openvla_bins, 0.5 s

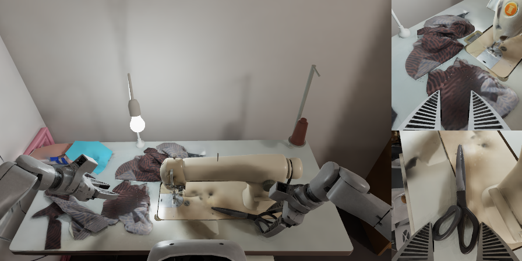R 257 328 981, -36 60 72, 31 -65 70, 83. L -313 223 1014, 42 33 84, 71 46 -54, 50. Camera 942, -2 -75 -67

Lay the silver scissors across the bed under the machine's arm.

127 129 128 128 129 129 90 128 128 128 128 128 128 106
